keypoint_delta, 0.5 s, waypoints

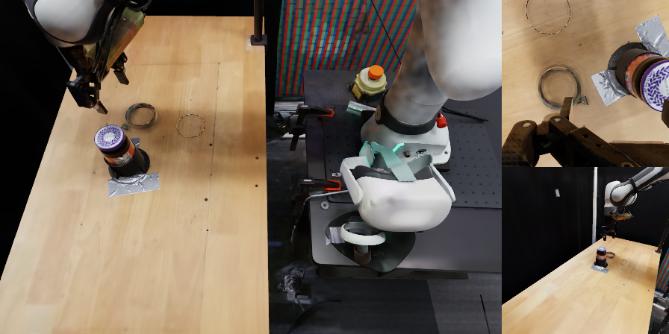R -303 563 467, 8 99 -7, -32 -4 -95, 88. Camera 745, 0 89 46, 100 0 0

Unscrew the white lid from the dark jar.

R495501421458497527509506507
